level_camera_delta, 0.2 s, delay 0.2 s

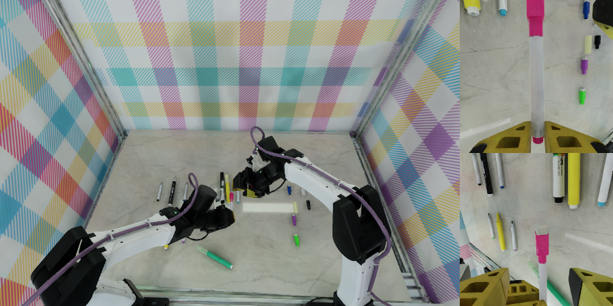R 23 730 427, -66 75 1, 75 66 -3, 43. L -14 764 338, 62 72 31, 76 -65 0, 9. Camera 868, -1 77 63, 100 2 0

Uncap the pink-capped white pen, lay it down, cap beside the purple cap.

R476539501498498498501 L500500500501500500491
